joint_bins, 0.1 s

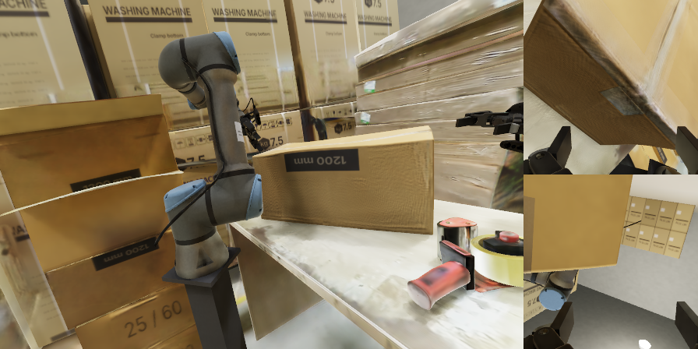R joints -62 -85 -137 -100 182 25, 226 -212 265, -44 90 3, -88 -42 -20, 87. L joints -65 -107 -81 -124 66 93, 486 441 278, -39 -62 -68, -72 -26 65, 88. Camera -464 44 353, 90 39 -20, 36 -91 -18

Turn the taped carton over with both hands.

130 122 121 134 147 139 253 127 118 131 122 127 139 255
